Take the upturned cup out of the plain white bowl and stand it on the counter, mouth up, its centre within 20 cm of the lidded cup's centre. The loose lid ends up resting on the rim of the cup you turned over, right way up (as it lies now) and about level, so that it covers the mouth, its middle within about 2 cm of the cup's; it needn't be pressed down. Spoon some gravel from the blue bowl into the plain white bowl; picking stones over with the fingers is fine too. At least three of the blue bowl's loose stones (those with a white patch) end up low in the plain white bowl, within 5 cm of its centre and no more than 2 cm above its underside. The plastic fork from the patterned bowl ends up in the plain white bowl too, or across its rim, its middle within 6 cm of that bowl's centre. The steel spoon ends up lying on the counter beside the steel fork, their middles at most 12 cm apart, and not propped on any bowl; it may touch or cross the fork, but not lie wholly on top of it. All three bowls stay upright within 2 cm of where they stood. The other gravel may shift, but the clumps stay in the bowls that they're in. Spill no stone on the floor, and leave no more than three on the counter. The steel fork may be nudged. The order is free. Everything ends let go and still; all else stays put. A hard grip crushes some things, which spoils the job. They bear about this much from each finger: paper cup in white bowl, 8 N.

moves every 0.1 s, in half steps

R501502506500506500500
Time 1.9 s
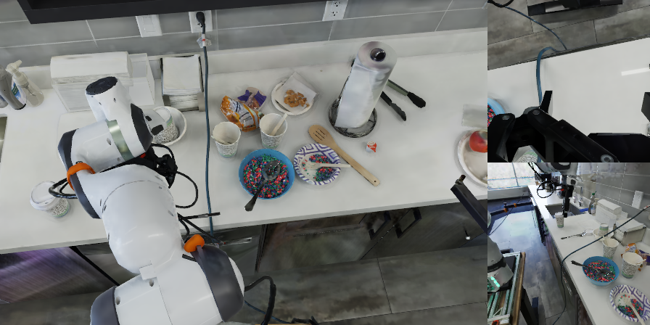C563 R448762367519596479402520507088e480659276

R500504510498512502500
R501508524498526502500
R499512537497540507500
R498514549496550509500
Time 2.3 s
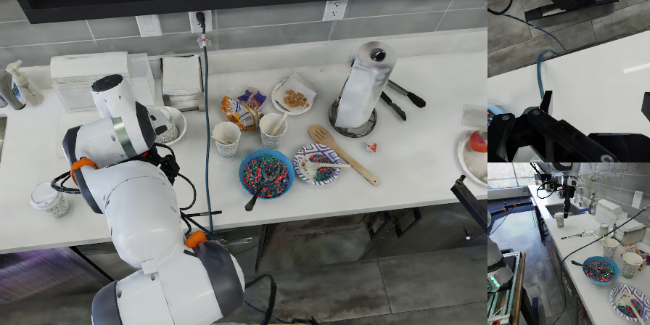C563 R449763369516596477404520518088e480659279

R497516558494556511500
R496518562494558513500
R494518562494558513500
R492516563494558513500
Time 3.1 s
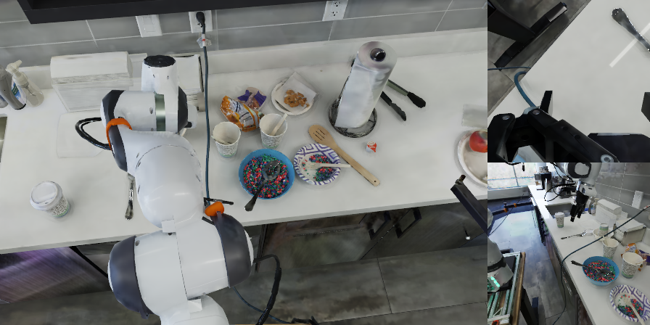C563 R450768384489595471426511566088e483662293

R498512562497558517500
R496512562497558517500
R496512560498558519500
R496512560498558519500
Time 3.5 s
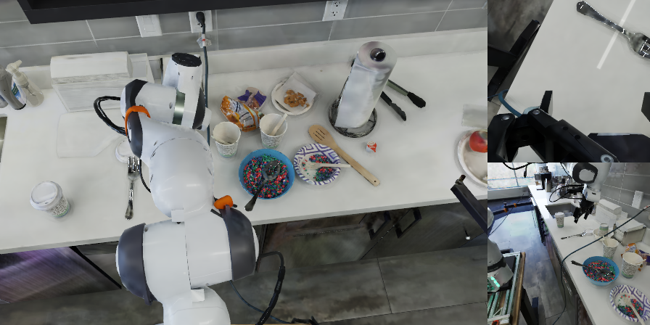C563 R450770392474593476446507584088e485664297

R497512560498558519500
R500512561498558521500
R499514559498558521500
R501514557500558520500
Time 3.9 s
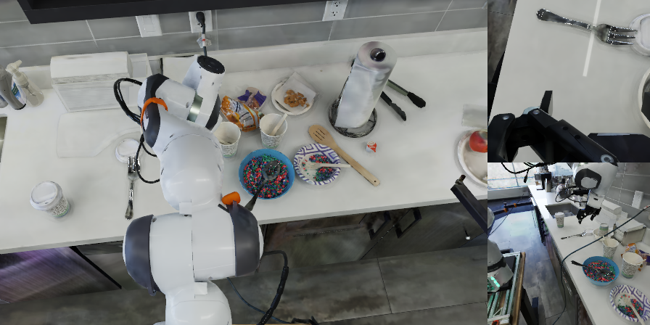C563 R450772401459590485471503596088e487665300

R503516555500558520500
R502518551500556520500
R501518549502556520500
R503518548502556520500
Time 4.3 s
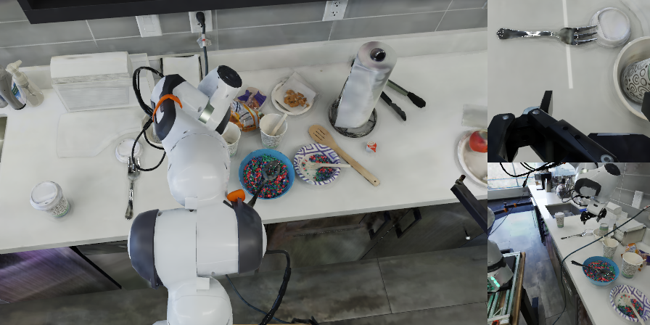C563 R451774410447585499498499600088e488666302

R503518546502558520500
R503518546502558520500
R503520544502558520500
R501522545504556520500
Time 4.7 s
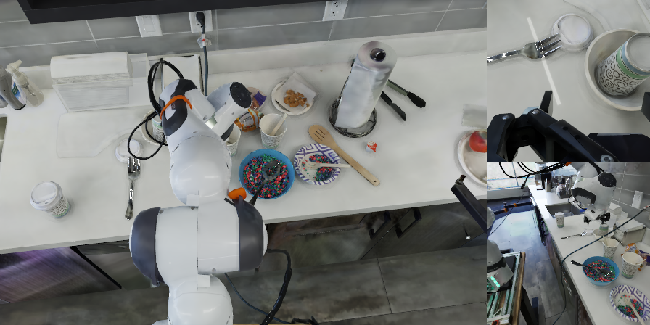C563 R451777418441579517525498597088e488667303

R498522543504556520500
R494524540505554517500
R492522534505548515500
R491520526504538511500
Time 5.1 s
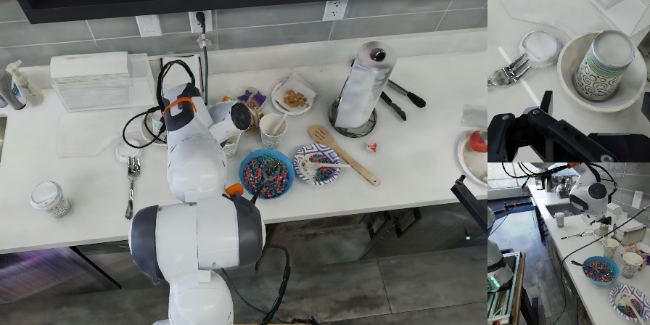C563 R451780424441572535550500586088e487668304

R492518520504530509500
R493516518505526507500
R493516516505524505500
R493516514505522505500
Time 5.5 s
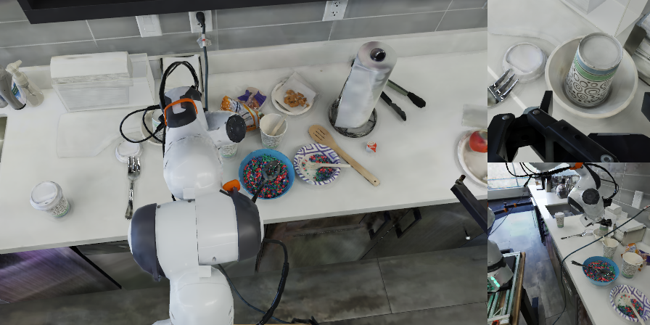C563 R450782427443569544562501579088e487669306

R494512509505516503500
R493512507505514503500
R496510509504514501500
R495508507502510502500
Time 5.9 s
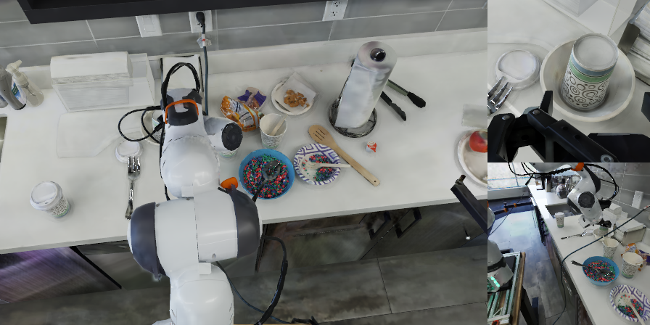C563 R449783428445567549567501574088e486669307

R495504505
R495502505
R497500505
R497500505
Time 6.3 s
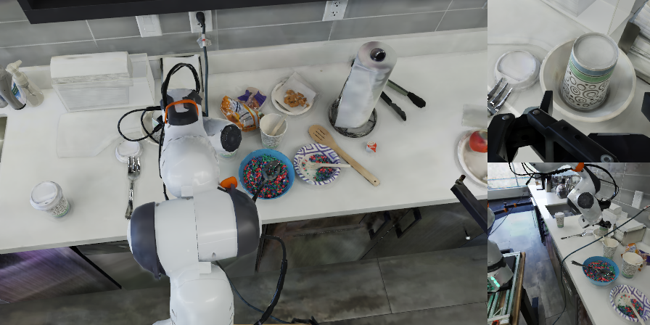C563 R449784428445567550568502573088e486669307

R497500505
R497500505
R497500505
R499500504
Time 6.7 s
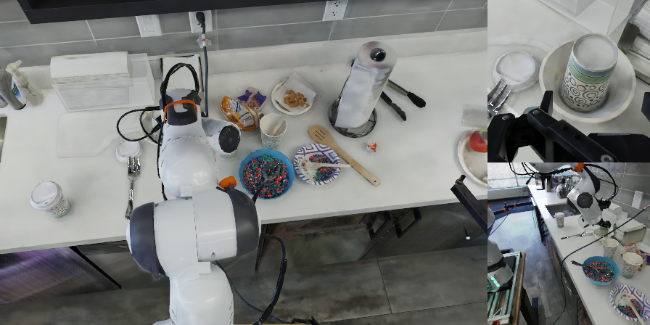C563 R449784429446567551569501573088e486669307

R501500504
R501500504
hold
hold
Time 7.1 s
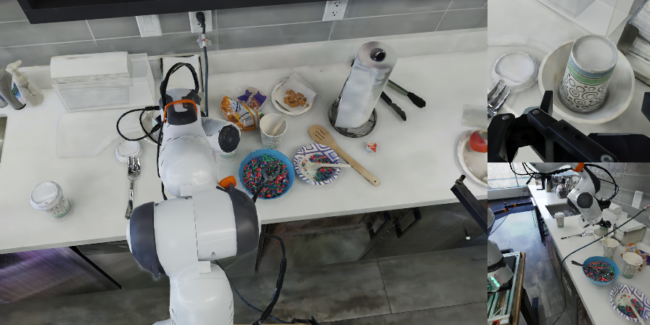C563 R449784429446567551569501573088e486670308

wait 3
R497506505
R490514512
R479530529
R465544541
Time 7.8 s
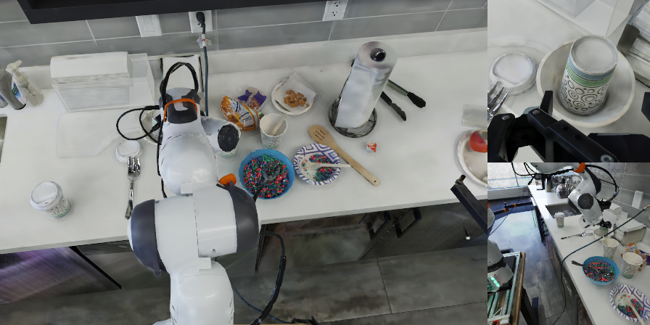C563 R448785431446567551569501573088e486671310

R457556551
R452564556
R454562556
R457558553
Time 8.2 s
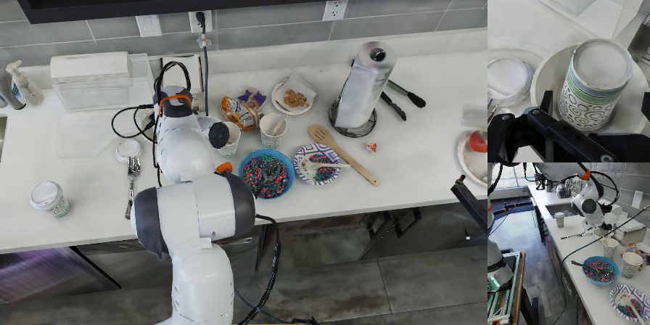C563 R441794437446567550569501573088e484678319

R466546545
R471534540
R481522530
R486512523
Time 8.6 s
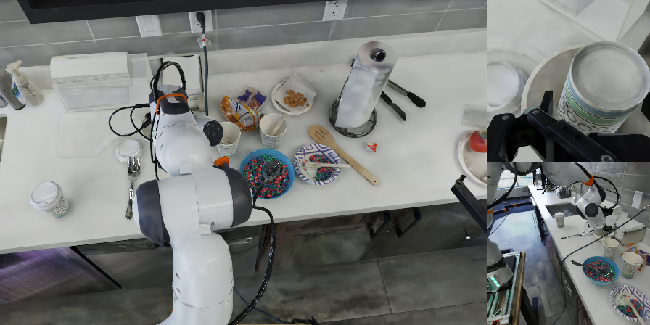C563 R437800441446567550569501573088e483683325

R493504516
R496500509
R497498505
R496496503
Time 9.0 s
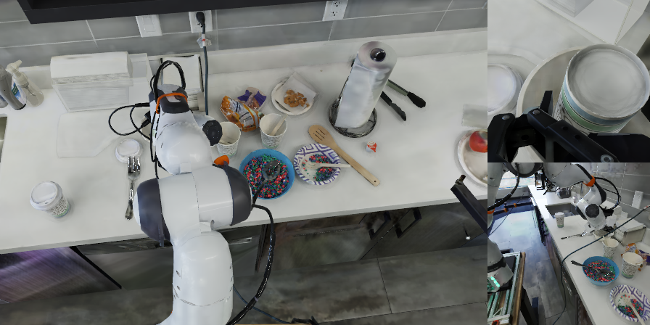C563 R437800443446567551569501573088e483685326

R496498503
R496498503
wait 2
R500500500500500500479
R500500500500500500479
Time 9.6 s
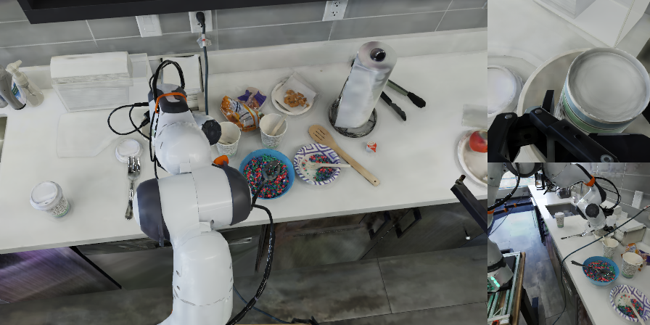C563 R436800443446567551569501573081e482685326

R500500500500500500482
R500500500500500500492
hold
hold
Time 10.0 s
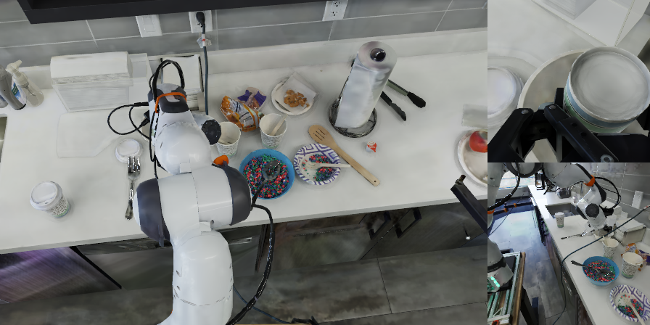C563 R436800443446567551569501572068e482684326

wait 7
R502490498
R502478498
R502442498
R502406498
R501398496
R502406489
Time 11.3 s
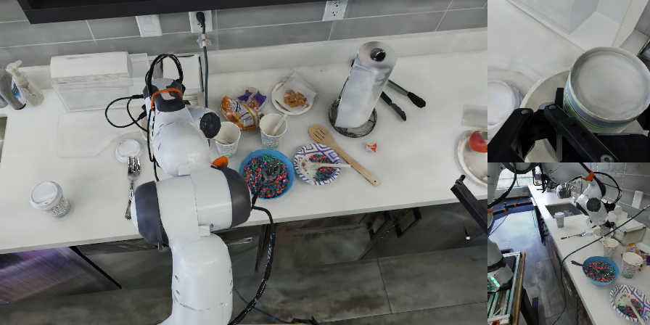C563 R436791446446566553569499572068e482682323

R502440479
R503470473494498499500
R505490473494498499500
R505496475494498499500
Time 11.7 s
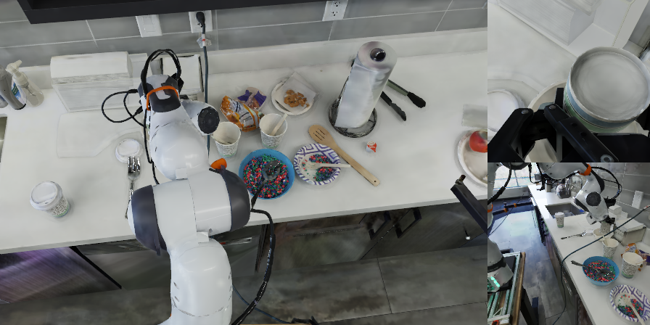C563 R436786446446565553569498572068e482679320

R506496476494498499500
R504492479494498499500
R502490481
R499488484
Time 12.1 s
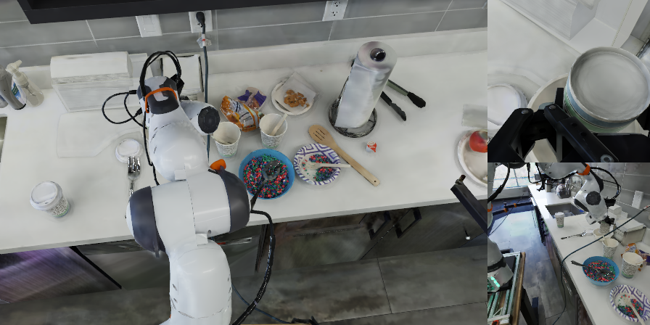C563 R436786444447567552569499572068e482678319

R498492490
R499496494
hold
R498504502
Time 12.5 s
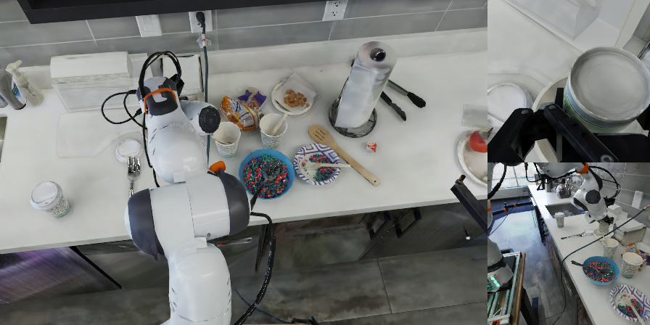C563 R436785442446567551569500573068e482677318

R499504504
R499504504
R499502504
R499502504
R499502504
R499502504
R499502504
R499502504
R499502504
R499502506
R499502506
R499502506
R499500506
R499500506
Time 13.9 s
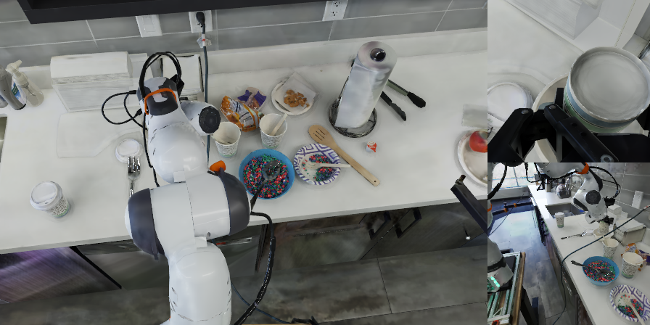C563 R436785443446567550569500573068e482677318

R499500504
hold
hold
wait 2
R501496494497498496500
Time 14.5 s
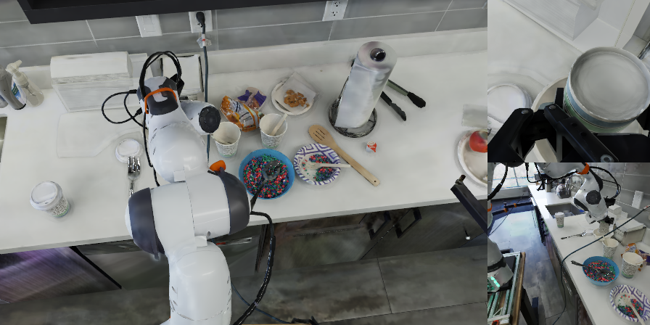C563 R436785443446567551568500573068e482678318

R502492487495496493500
R502486471484490483500
R503478455477486476500
R502470438471484469500
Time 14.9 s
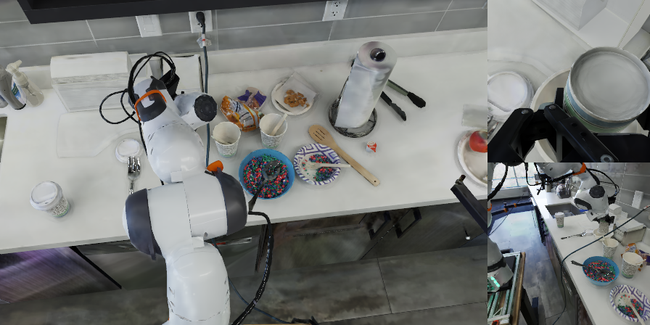C563 R436785442450575542563498578068e480677317

R505464424469482465500
R509466411468482461500
R516472405468482460500
R518482405469484457500
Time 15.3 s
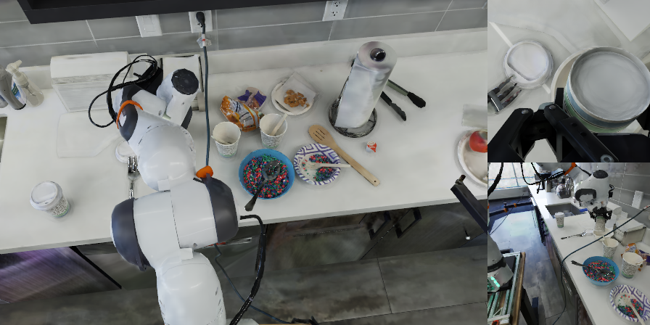C563 R435782435460588527554498584068e477674313

R518488405469484457500
R517496409471482457500
R514500416473482456500
R514506424477482456500
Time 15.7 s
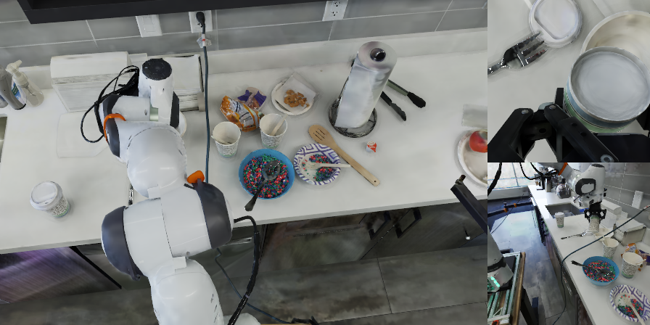C563 R437783421483598509543499590068e474671309

R512510428477482456500
R511514431479480453500
R510520437481480453500
R509526443482480452500
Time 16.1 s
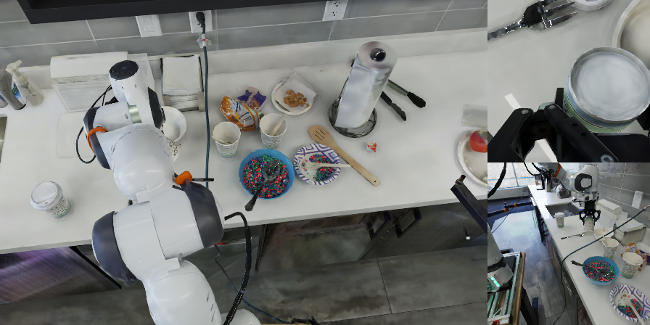C563 R438785411507600498532499595068e470672308

R508532447484480452500
R509538451486480450500
R508540456486478450500
R506542458488478449500
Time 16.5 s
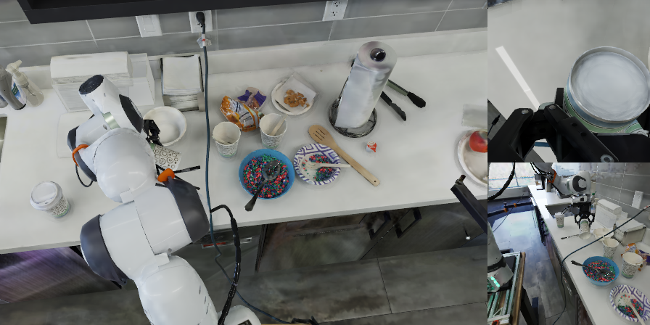C563 R439791403532595494520499598068e464675309

R507542462490478449500
R507544464492480449500
R508544466492480449500
R507548472494480448500
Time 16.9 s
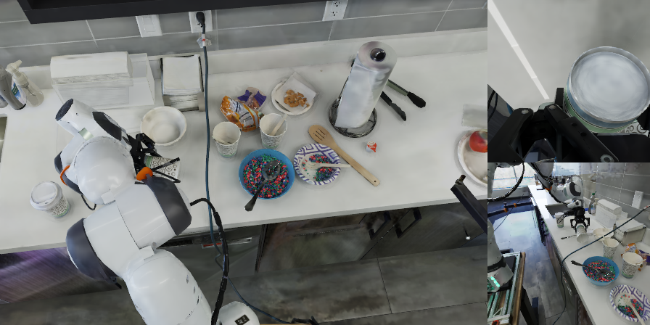C563 R440799397556583496508499600068e456680311

R506546478497480452500
R504534489497486464500
R503528493499490472500
R506522499498494480500
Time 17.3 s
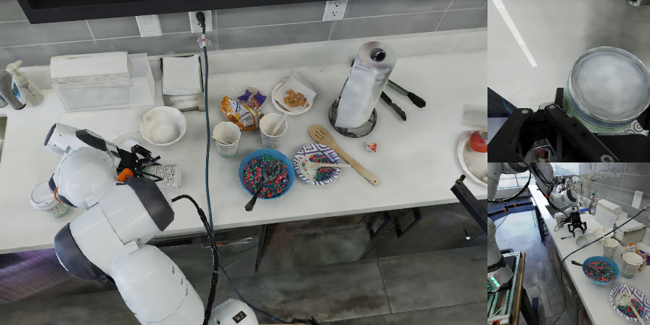C563 R440806394570571501500499600068e448686313

R506516501499496484500
R506514499498496488500
R504512497498496490500
R503510495498498492500
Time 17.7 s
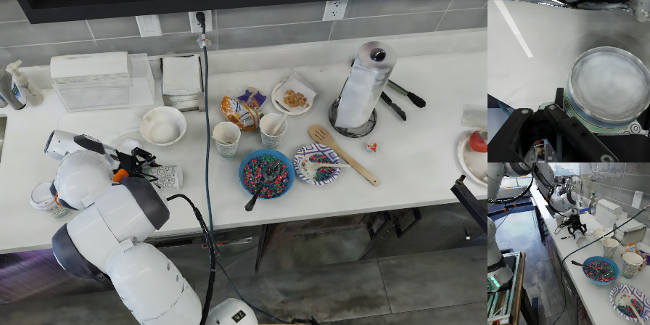C563 R440809395573568502498499600068e445690315

R501512496499500494500
R501512496
R501510496
R501504496
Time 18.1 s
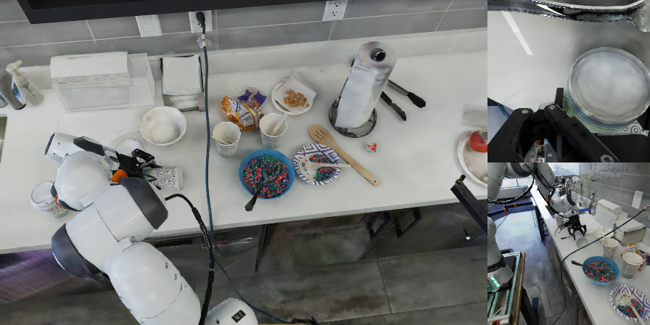C563 R440810395574567502498499600068e444691315

R501504496
R501504496
R501504496
R501504496
R501504496
R501504496
R501504496
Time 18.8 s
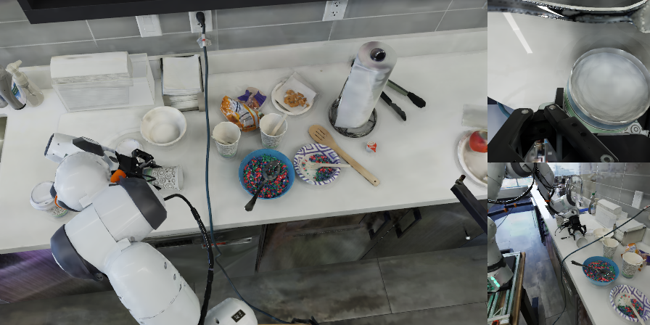C563 R440810395575566503498499600068e444691315

R501504496498500498521
R501504496498500500521
R501504496498500500518
R500498498498500500509
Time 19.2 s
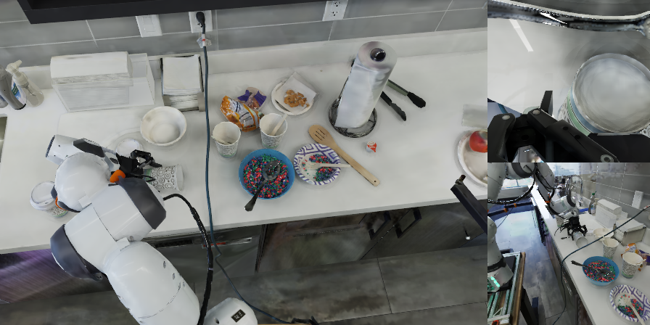C563 R441812394576565502498500600088e443692315

R496492501
R496492501
R498494500
R498494498
R500496498
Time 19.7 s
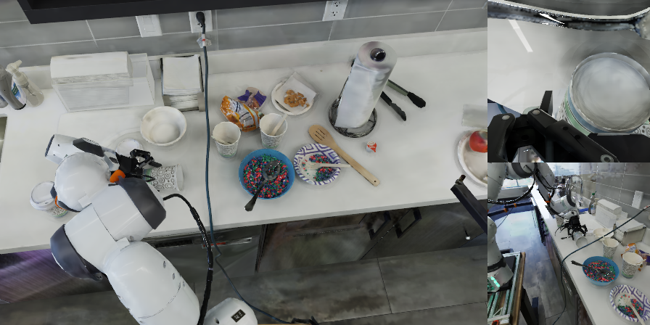C563 R441811394575566502498499600088e443692315

R499496496
R501496496
R501496496
R499496496
R500498498
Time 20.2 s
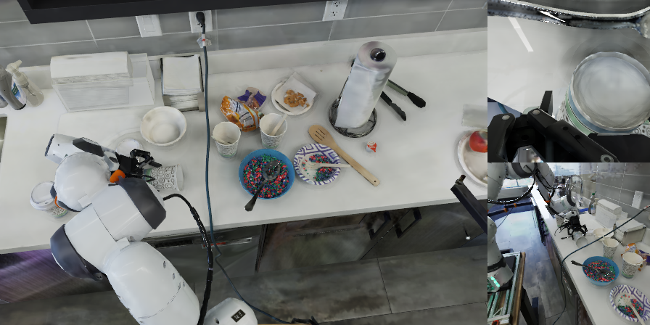C563 R441811394575566502498500600088e443692315

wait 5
R502500498499500506500
R502500498500500510500
R504498499500498522500
R506500499500498533500
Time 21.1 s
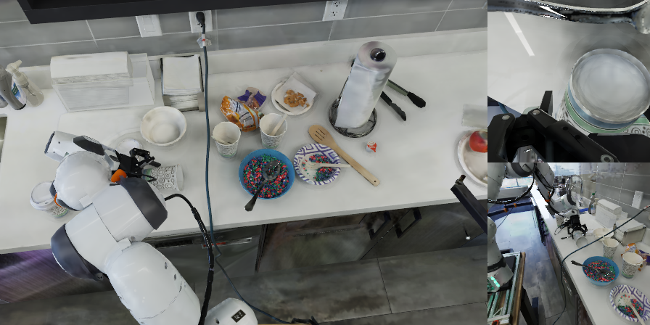C563 R440810395573569501498500600088e445690315

R510500498499498545500
R511498494499498555500
R510496490499498559500
R509494486500498561500
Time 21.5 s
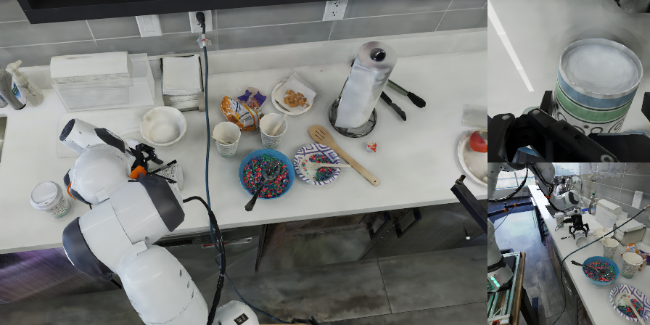C563 R441810396554584500498501600088e454682313

R509494482500498561500
R504496481500498561500
R504496481500498561500
R503496483502498561500
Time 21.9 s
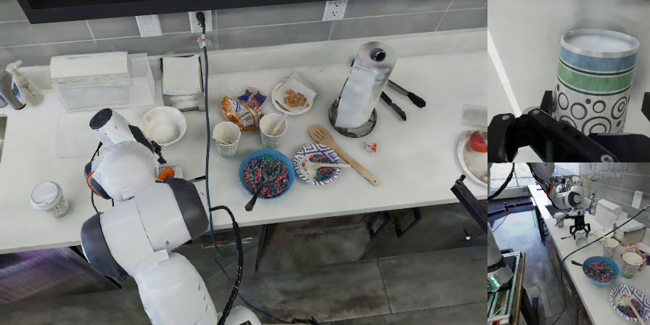C563 R442810396526597499498502600088e466675310

R503496485501498559500
R506496487503500558500
R506496487503500556500
R506496489503500556500
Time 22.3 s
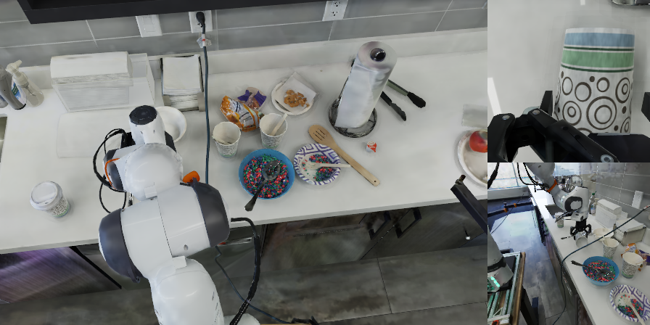C563 R442809395495600497497503600088e474671308

R506496491503500555500
R507496495505500554500
R510498498505500554500
R512498498504502552500
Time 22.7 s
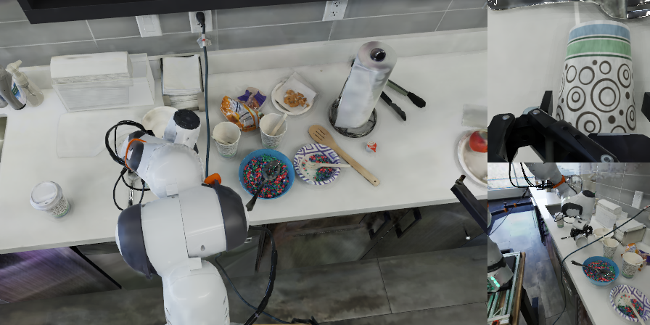C563 R442808395466594497496502600088e482670309

R512500498502502553500
R509502496500502553500
R506506499499500547500
R504510501498500541500
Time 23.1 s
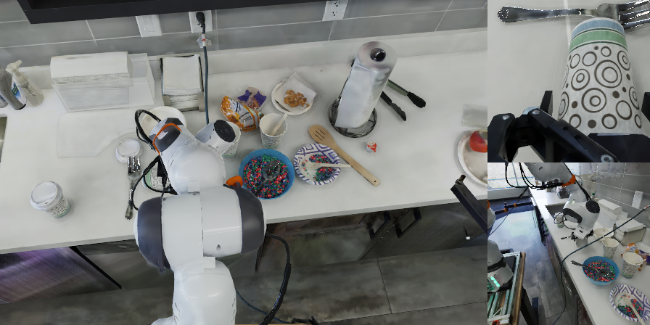C563 R444807394443582498496499600088e489671310

R501510504498500529500
R496510509498502519500
R494508509496502511500
R492506510497502507500
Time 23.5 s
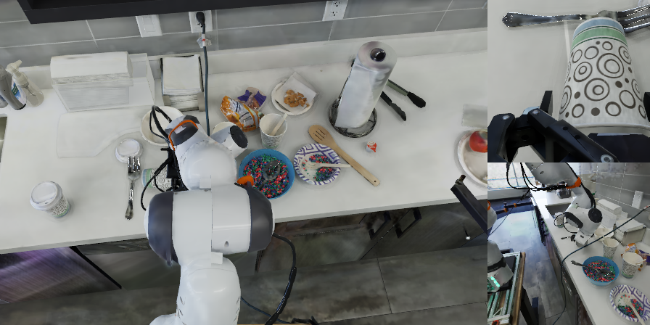C563 R445807393435576498496499600088e492673312

R493506507
R497508507
R501508506
R503508506
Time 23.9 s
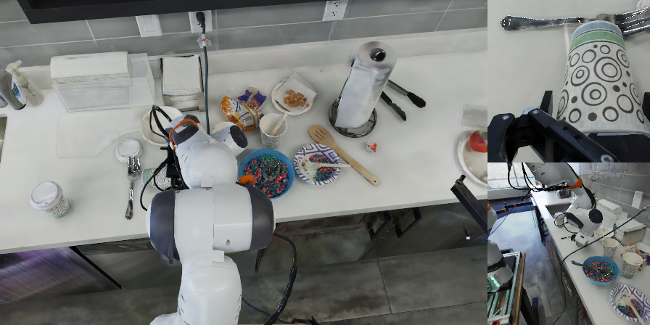C563 R444808394434575498496499600088e492673313

R503504504
hold
R500498500498500500485
R500498498500500498485
